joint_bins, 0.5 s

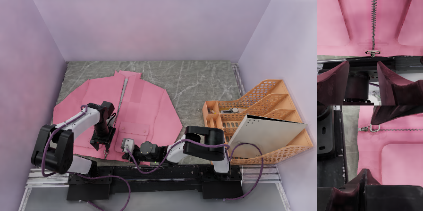R joints 79 113 40 53 -2 0, 84 156 41, 15 93 -35, 99 -16 -1, 0. L joints -18 81 43 -62 0 -8, 124 258 55, -16 5 -99, -17 -98 -2, 44. Camera -183 16 968, 51 -3 -86, -2 -100 2

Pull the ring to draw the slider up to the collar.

128 128 128 128 127 129 0 128 129 129 127 128 127 131
